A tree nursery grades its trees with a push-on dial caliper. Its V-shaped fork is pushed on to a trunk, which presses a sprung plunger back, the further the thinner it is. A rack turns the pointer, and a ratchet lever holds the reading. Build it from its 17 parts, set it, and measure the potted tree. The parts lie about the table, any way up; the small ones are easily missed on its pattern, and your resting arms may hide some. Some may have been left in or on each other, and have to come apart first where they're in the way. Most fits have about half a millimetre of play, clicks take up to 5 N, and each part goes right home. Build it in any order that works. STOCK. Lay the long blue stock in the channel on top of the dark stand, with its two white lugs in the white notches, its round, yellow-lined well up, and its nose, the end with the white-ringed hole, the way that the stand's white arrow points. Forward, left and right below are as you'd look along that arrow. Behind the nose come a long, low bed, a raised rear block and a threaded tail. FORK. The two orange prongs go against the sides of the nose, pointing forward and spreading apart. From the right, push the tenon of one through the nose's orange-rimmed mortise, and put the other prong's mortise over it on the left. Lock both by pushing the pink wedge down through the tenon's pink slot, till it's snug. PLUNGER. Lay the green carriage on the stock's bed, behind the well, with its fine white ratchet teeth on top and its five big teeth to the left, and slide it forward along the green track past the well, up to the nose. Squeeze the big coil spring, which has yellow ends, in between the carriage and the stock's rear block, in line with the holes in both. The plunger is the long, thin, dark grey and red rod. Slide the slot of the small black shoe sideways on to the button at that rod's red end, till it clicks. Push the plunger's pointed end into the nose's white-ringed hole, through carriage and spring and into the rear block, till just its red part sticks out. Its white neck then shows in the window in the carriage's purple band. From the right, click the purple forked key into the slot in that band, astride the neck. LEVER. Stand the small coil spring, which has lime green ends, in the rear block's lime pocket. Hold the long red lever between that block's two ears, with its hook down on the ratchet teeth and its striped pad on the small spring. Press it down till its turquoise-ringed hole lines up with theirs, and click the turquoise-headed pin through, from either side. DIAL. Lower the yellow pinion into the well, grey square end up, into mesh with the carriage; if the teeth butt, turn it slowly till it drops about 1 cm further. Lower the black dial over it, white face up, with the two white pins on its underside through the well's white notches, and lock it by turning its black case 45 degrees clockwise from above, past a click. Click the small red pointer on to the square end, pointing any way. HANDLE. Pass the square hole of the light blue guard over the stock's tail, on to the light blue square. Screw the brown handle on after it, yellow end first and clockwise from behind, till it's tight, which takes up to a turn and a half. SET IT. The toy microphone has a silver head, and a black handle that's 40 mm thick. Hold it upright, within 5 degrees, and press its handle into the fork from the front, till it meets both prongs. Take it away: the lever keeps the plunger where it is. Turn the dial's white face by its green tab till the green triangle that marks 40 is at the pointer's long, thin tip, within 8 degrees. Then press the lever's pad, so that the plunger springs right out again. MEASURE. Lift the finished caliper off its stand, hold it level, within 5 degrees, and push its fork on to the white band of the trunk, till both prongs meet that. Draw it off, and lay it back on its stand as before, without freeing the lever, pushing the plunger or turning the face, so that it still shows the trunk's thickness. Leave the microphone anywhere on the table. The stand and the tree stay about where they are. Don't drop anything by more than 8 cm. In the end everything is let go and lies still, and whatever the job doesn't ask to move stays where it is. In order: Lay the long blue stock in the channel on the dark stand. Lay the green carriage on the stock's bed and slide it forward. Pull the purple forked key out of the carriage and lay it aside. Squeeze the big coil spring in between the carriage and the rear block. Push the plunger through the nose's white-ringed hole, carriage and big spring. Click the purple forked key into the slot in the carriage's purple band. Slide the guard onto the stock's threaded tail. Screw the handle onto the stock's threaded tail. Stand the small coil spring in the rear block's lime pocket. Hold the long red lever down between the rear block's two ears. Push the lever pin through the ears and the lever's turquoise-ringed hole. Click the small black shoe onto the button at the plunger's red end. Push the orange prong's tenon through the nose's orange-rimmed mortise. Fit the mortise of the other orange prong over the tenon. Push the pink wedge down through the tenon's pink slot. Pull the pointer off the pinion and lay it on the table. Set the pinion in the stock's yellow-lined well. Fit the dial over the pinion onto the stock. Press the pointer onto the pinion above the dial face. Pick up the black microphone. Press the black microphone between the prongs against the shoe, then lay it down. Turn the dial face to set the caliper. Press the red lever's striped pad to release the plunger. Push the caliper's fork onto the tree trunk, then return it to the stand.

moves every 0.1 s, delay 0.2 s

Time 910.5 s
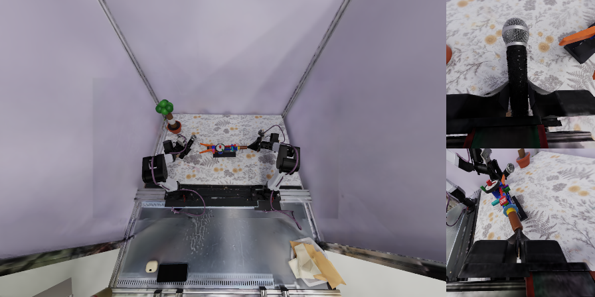C560 R547720380405514527530538587000 L430734385551547572583495445037

L493512504480484511490
L494513502480484510490
L495514500478484510490
L496517498477485509490
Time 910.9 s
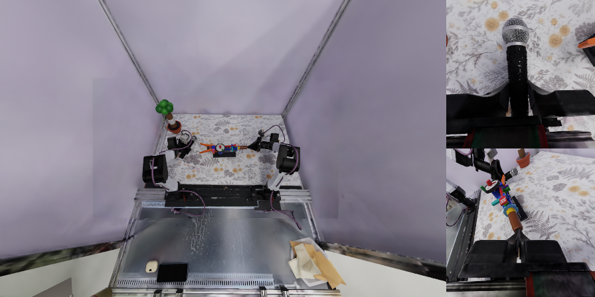C560 R547720380405514527530538587000 L428736386536564568589498454037

L497516495477487508490
L497514494477489507490
L497512493477490507490
L498510493478491507490
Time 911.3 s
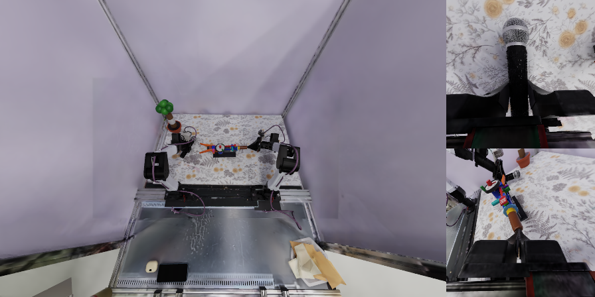C560 R547720380405514527530538587000 L428738387524578558593499464037

L499509492478492507490
L498510488477492507490
L498512486475491507490
L497513484474491507490
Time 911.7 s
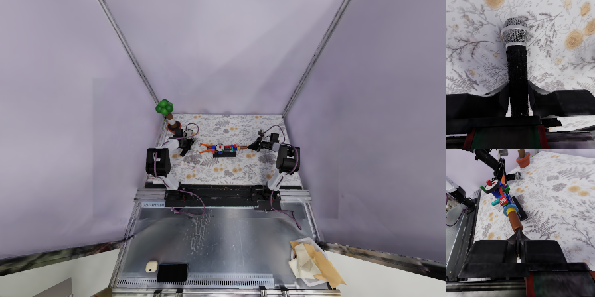C560 R547720380405514527530538587000 L428738388517587547595498469037

L497514482474492508490
L497514481474492508490
L497514481475492508490
L497513483475493508490
